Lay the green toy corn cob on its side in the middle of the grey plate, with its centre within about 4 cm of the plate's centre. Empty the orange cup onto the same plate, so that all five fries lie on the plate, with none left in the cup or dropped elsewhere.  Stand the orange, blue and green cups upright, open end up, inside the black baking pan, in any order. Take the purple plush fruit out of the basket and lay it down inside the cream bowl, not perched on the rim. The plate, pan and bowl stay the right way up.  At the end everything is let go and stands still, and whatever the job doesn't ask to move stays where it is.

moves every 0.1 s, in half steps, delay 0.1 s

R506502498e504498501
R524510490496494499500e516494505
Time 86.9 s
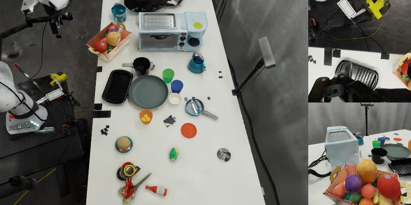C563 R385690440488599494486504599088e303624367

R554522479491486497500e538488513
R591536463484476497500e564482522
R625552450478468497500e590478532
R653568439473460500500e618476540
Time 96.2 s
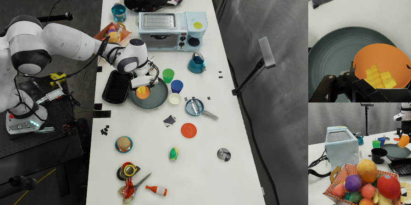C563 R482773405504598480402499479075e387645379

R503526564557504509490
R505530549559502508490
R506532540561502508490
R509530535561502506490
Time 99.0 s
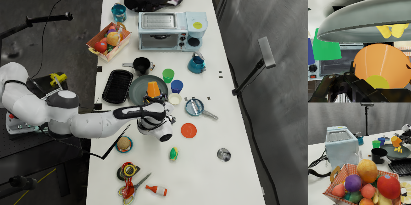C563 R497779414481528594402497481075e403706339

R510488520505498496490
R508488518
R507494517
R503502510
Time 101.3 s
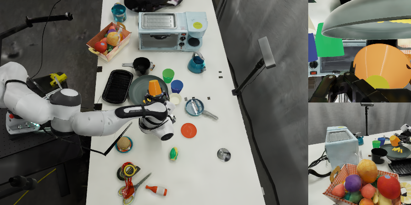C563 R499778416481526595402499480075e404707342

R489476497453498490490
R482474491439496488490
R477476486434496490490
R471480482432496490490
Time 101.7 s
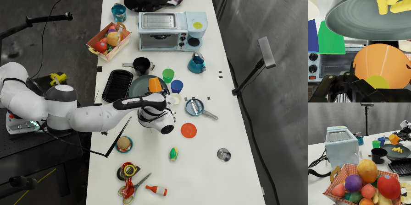C563 R499774418482540590402501480075e403696341

R468486479431496488490
R466490477431498486490
R462494479432496484490
R458496480431496482490
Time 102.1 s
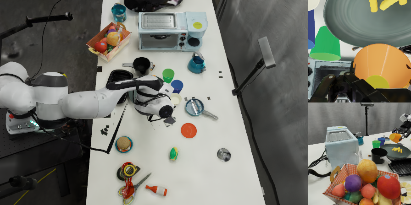C563 R496771417483564575403501477075e401678343

R452496480433494479490
R447496479434494477490
R445494478438494476490
R442492476437494474490
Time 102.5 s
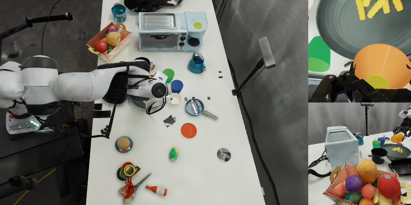C563 R490771416486583554404502473075e396662350

R444490476439492473490
R445486478438492471490
R446482481440492471490
R447480485442492470490
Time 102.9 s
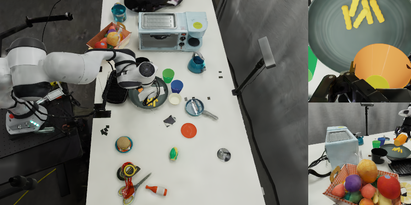C563 R482771414493596529406503467075e390650359

R448478487444492469490
R449476491446490469490
R450476493449490470490
R451474497449490470490
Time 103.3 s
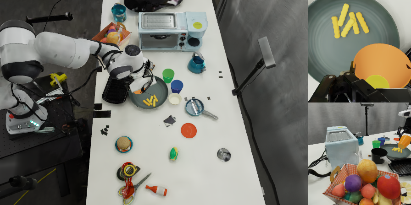C563 R474771411502600501408502461075e382641370

R452474501450490470490
R451476503452488469490
R449476504451488471490
R448476502451488471490
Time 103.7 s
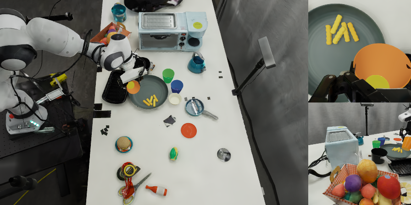C563 R467770409515596475410502456075e376636378

R451474503451488471490
R451474505451486471490
R452480507453486471490
R452484509455486470490
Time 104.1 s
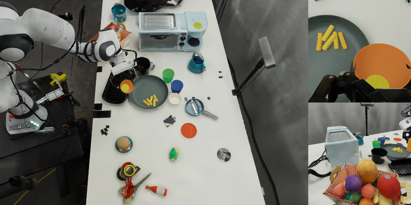C563 R459768408526584453413499451075e372634385

R455494510459486469490
R462500512463486470490
R469506516471486474490
R478512517478486478490
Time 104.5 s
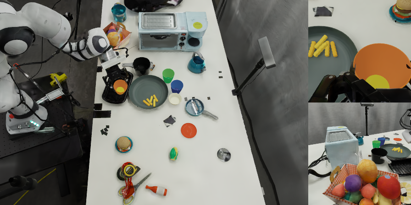C563 R451767406537568436415497448075e370634391

R487514519483488480490
R491512519486488481490
R494512521488488483490
R493512523489488485490
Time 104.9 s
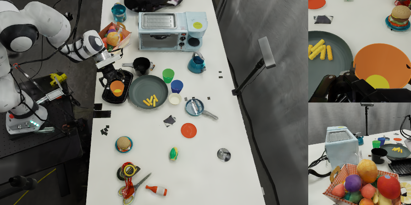C563 R447768405543558431416498445075e370636395

R491514526489488485490
R496512527492490488490
R500510527496490489490
R507508527501490491490
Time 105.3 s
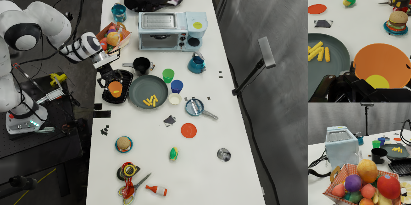C563 R445769405547551428417497444075e371637397

R510506526502492493490
R510506526502492493490
R508506527502492493490
R506506525503492495490
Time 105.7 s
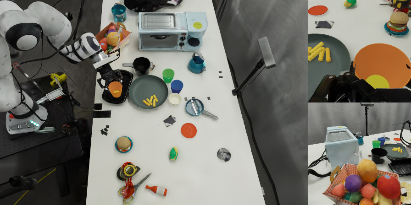C563 R445769405548550428418498443075e371638398

R504506520503496497490
R504504511
R504504505
R505502503
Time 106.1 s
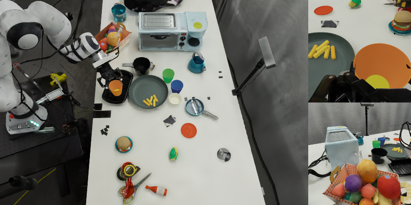C563 R445769408551549430419500441075e371638399

hold
hold
hold
hold
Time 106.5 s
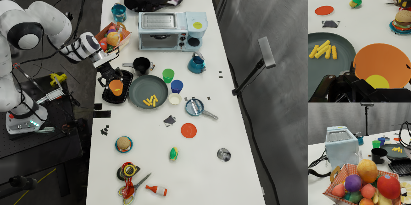C563 R446769408551550430419501441075e372638399

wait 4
R499524498
R497544499
R499540498
R500546500
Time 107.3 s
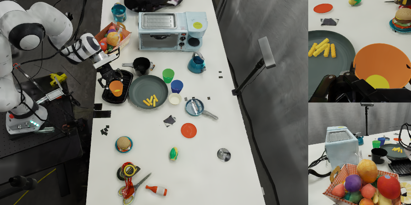C563 R445772408551550430419500441075e373639399

R503546503
R504542505
R504532505
R504526505
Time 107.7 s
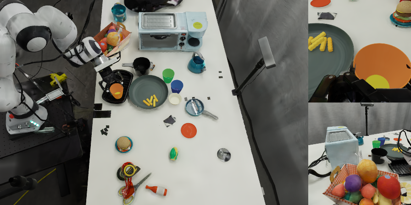C563 R445779407550551430419499442075e377643401

R504522505
R504520505
R502520506
R502520506
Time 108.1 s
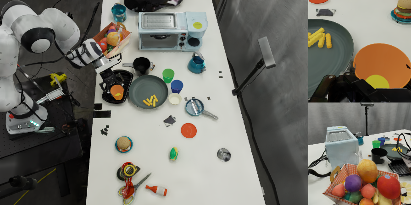C563 R445782407550551430419499442075e379646402

R502520506
R502516506
R502510506
R502504508
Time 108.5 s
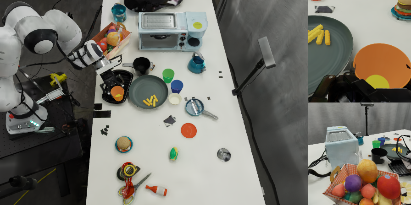C563 R445785407550551430419499442075e381647403

R502500508
R502498508
R500498506
hold
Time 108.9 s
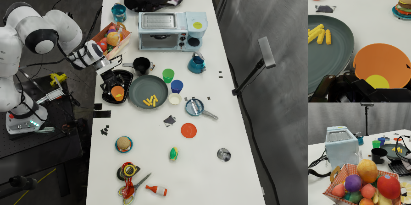C563 R446786408550551430419500442075e381648403

hold
hold
hold
hold
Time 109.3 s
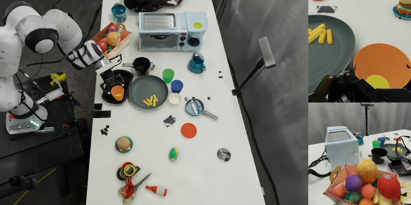C563 R446786408551550430419501441075e380648404

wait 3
R499500498498500501514
R499500498498500501513
R499500498498500501513
R499498498500500500506
